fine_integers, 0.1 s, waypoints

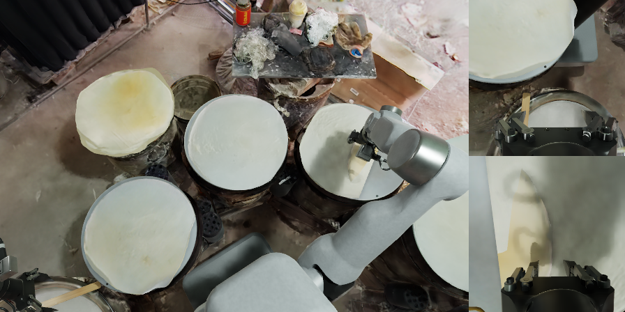R 256 -645 821, 12 -20 -97, 85 53 0, 38. L 329 450 939, -30 -15 -94, -95 5 29, 88. Camera 127 -31 1899, 29 -18 -94, -52 -85 0
25606,-64460,82053,14219,25578,-1745,3839,32924,45028,93928,19622,-20201,-1486,8761

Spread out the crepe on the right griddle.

25602,-64367,81017,14297,25556,-1765,3964,32877,45073,93924,19628,-20201,-1464,8746
